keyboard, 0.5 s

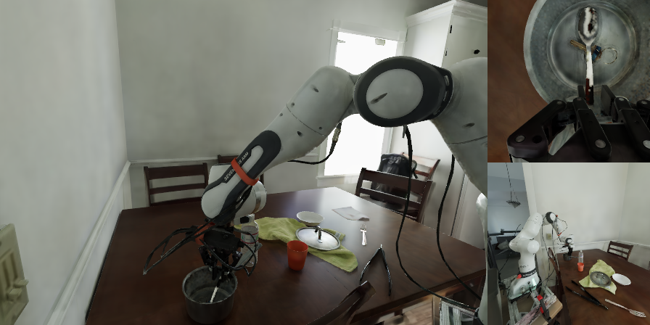R -62 490 634, -3 100 -9, -94 1 34, 23. Camera 556, 1 21 98, 100 -3 0

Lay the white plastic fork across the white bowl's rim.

> d19 r62 i1 x1
